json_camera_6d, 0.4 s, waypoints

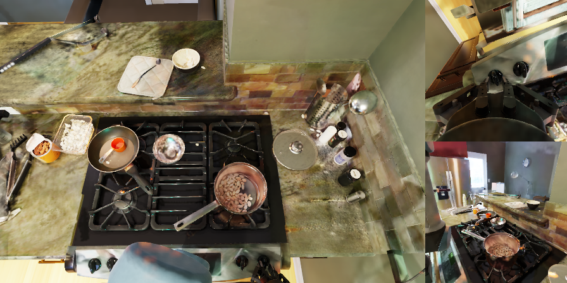R 183 435 792, -1 -8 100, -95 -30 -3, 30. Camera 915, 0 -46 -89
{"arm": {"position": [0.183, 0.435, 0.792], "rotation": [-0.304, 0.950, 0.074, -0.953, -0.303, -0.032], "gripper": 0.030}}

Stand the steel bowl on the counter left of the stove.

{"arm": {"position": [0.164, 0.393, 0.712], "rotation": [-0.266, 0.964, -0.008, -0.963, -0.266, -0.041], "gripper": 0.030}}
